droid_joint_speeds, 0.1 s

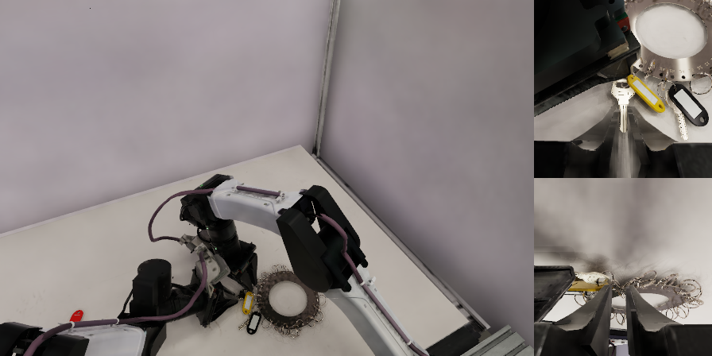R joints 25 139 118 -78 2 -9, 362 -150 28, -14 -9 -99, 55 -84 0, 15. L joints -38 129 67 39 43 14, 347 -104 27, 9 -94 -33, -99 -10 2, 6. Camera -33 0 714, 67 -33 -66, -44 -90 0

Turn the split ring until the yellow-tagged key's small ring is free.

[0.00, 0.00, 0.00, -0.01, 0.02, -0.01, 0.82, 0.00, 0.00, 0.00, 0.00, 0.00, 0.00, 1.00]
